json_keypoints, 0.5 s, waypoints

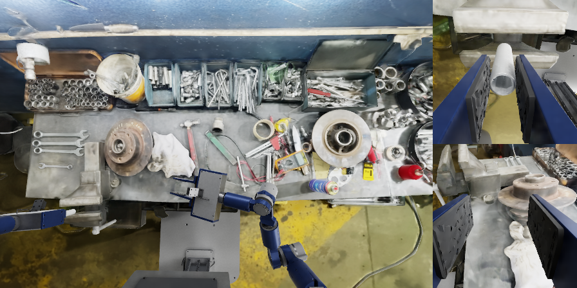R 331 41 262, 15 89 -42, 99 -17 0, 42. L 230 433 277, -7 0 -100, 10 -99 0, 18. Camera 396 -99 1057, 11 0 -99, 2 -100 0
{"right": {"points": [312.9, -66.6, 312.1, 300.6, 45.9, 261.5, 361.9, 35.4, 261.5]}, "left": {"points": [238.7, 433.0, 396.7, 232.1, 413.8, 276.9, 228.3, 451.5, 277.1]}}

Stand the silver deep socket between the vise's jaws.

{"right": {"points": [312.9, -66.6, 312.1, 300.8, 45.9, 261.5, 361.8, 35.4, 261.6]}, "left": {"points": [235.9, 441.3, 341.8, 228.3, 430.7, 222.0, 226.6, 450.7, 222.1]}}
